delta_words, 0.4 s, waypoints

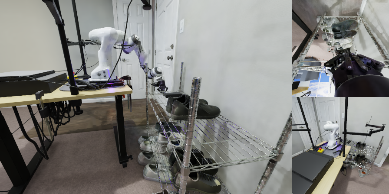R 200 398 1220, 9 79 -60, 99 0 15, 5. Camera 217, 0 33 94, 100 1 0

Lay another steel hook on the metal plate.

R left 8 up 110 away 33 tipaway 6 ccw 10 tipleft 7 close 5
